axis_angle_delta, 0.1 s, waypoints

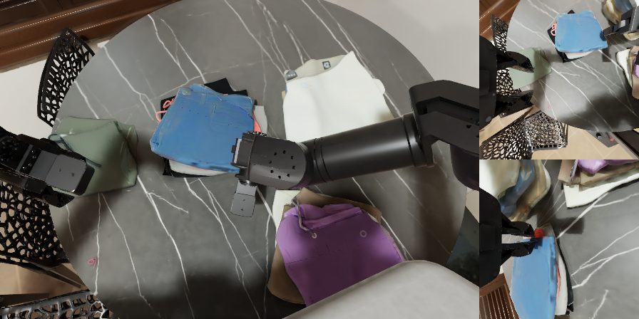R 529 -10 95, 49 -6 -87, 28 96 9, 9. L 422 365 244, 10 -5 -99, -90 43 -12, 46. Camera 164 62 844, 41 -5 -91, -12 -99 0

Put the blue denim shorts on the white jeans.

right position: 0.5 -0.3 0.8; rotation: 0.71 -0.61 0.36 0.8; gripper: 0.0
left position: -0.1 0.0 0.0; rotation: -0.52 0.58 0.62 0.5; gripper: 4.6
